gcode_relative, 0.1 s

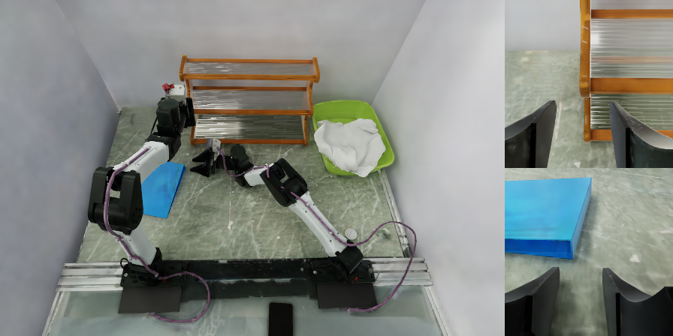R 420 213 21, 8 99 8, 100 -8 2, 40. L 524 231 215, 97 -1 -24, -1 -100 0, 51. Camera -186 9 956, 53 -3 -85, -2 -100 2

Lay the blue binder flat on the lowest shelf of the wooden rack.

T1 G91 G1 X0.6 Y2.8 Z0.6 A0.2 B0.0 C-0.3 S39.8
T2 G91 G1 X0.4 Y-0.1 Z-1.0 A0.1 B0.3 C-0.1 S49.9
